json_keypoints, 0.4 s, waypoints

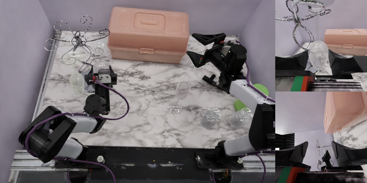R 431 -177 282, 87 49 -9, -10 1 -99, 90. L 335 214 227, 96 9 27, 11 -99 -5, 69. Camera -170 86 936, 49 -3 -87, 0 -100 3
{"right": {"points": [326.8, -236.3, 292.3, 436.5, -177.7, 336.6, 425.0, -176.9, 227.0]}, "left": {"points": [220.2, 202.9, 195.6, 340.2, 170.1, 225.3, 330.5, 258.3, 229.5]}}

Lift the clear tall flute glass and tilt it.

{"right": {"points": [326.8, -236.2, 292.2, 436.5, -177.6, 337.0, 425.1, -176.9, 226.6]}, "left": {"points": [212.9, 203.2, 195.2, 335.6, 163.0, 222.6, 320.6, 271.6, 229.1]}}
